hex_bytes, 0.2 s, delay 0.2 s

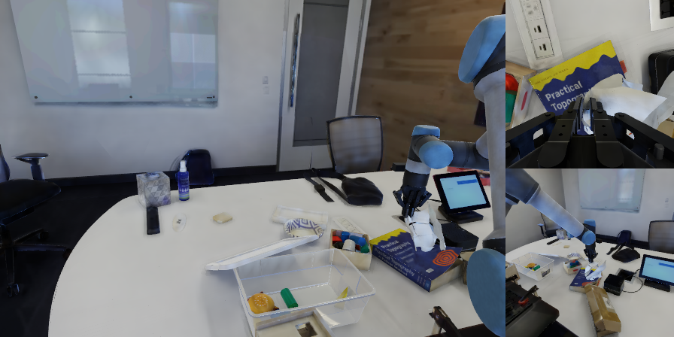R 561 497 973, 0 100 -1, 100 0 8, 11. Camera 661, 1 34 94, 100 -4 0

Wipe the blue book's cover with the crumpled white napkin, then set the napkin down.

77C7CD802800800800FFD
